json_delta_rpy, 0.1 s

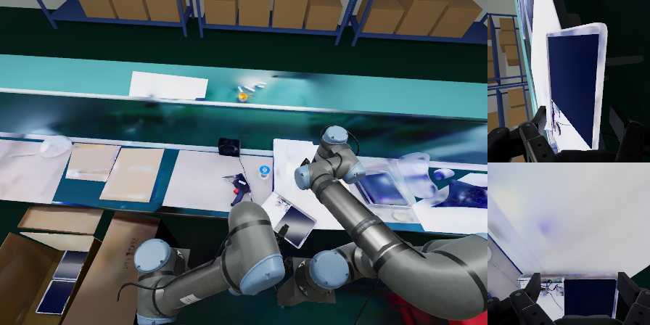R 369 -295 171, 0 0 -100, -57 -82 0, 87. L 183 -183 31, 79 -47 -40, -33 23 -91, 75. Camera -186 -10 1079, 57 2 -82, 7 -100 2

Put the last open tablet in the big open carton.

{"left": {"position": {"x": 3.4, "y": -2.6, "z": 0.6}, "rotation": {"roll": -0.1, "pitch": -0.1, "yaw": -0.1}, "grip": 0.79}}
